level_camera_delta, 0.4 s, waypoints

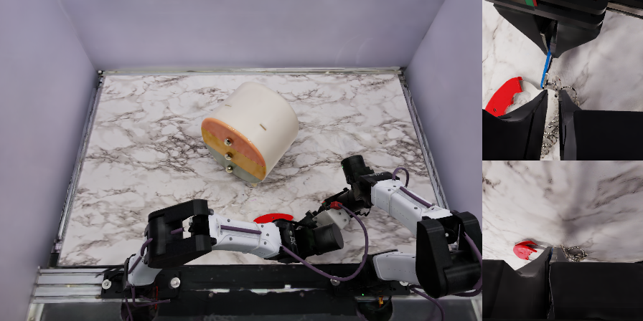R 219 933 336, -33 94 5, 43 20 -88, 3. L 177 924 299, 42 70 57, 62 23 -75, 15. Camera 965, 0 87 49, 100 0 0

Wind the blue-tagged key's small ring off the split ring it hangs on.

R502501500499500500497 L501513505502489502499
